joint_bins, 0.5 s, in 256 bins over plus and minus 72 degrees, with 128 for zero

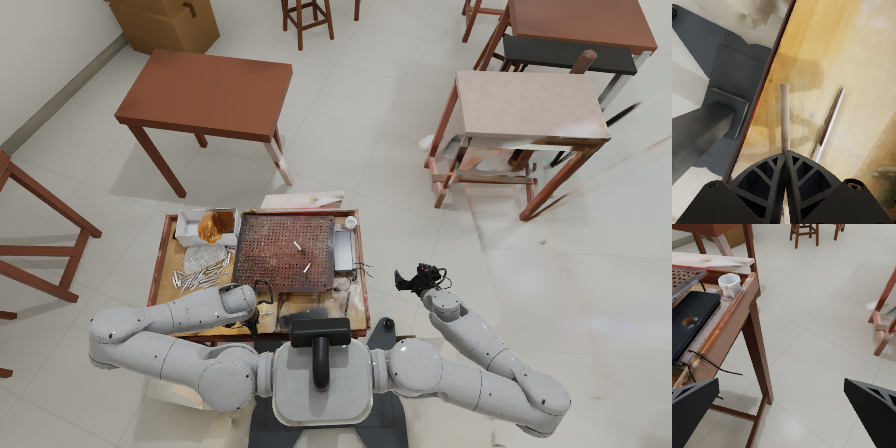R joints -7 21 -30 -132 73 8 -11, 356 -309 145, 78 22 -59, 26 -97 -2, 89. L joints 149 18 -110 -134 120 -55 4, 219 253 49, 1 -1 -100, 92 39 1, 4. Camera -82 -21 1334, 47 -2 -88, -4 -100 1

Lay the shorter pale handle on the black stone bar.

128 128 128 128 128 128 128 253 137 156 116 128 95 136 105 0
